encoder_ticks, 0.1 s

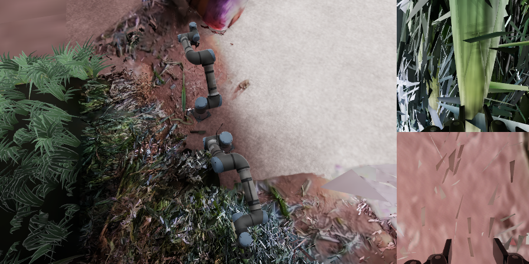R joints -197 -138 -57 -76 90 -164, -351 -933 152, 0 1 -100, 84 -54 0, 51. L joints -19 -131 -50 -79 90 0, 393 939 308, 5 17 -98, 95 -32 -1, 22. Camera 555 643 1993, -20 -33 -92, -85 52 0
-191,480,1403,1186,3069,184,51,1827,562,1484,1145,3075,2043,22

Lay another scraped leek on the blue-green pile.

-191,480,1403,1186,3069,184,51,1827,522,1491,1180,3075,2043,0
